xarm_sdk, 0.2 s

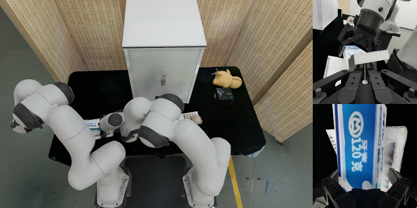R 305 361 56, 25 47 -85, -95 -7 -31, 85. L 287 474 129, -11 -94 -33, -98 4 22, 4. Camera -194 2 1182, 52 0 -86, 1 -100 1
right.set_servo_cartesian([304.9, 360.8, 55.7, -159.6, 25.5, -76.7])
right.set_gripper_position(848)
left.set_servo_cartesian([287.0, 473.7, 129.1, 146.5, -67.0, -61.2])
left.set_gripper_position(38)

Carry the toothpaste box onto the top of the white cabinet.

right.set_servo_cartesian([306.2, 361.5, 52.6, -159.6, 25.8, -76.9])
right.set_gripper_position(847)
left.set_servo_cartesian([282.2, 467.9, 131.3, 146.4, -66.8, -60.8])
left.set_gripper_position(36)
